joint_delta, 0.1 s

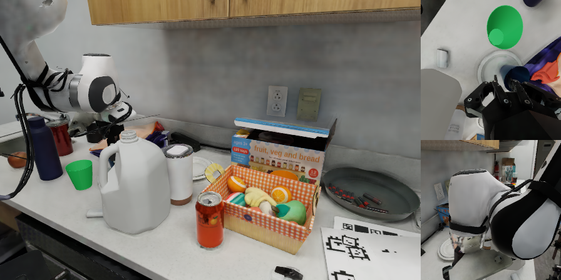R joints 23 24 16 -123 -5 155 72, 466 397 77, 8 15 -99, 47 87 17, 32. Camera 178 -348 448, 64 67 -38, 72 -70 -1

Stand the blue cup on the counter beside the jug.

R501508499507499504500499
